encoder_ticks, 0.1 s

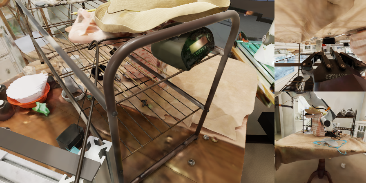R joints 5 51 -3 -88 118 142 -139, 819 123 83, 71 57 -42, -63 78 1, 29. Camera 661 892 496, 4 -76 -64, -100 -6 0
2101,2626,2017,1049,3392,3659,466,29

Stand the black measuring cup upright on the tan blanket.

2110,2665,2016,1111,3393,3679,482,29
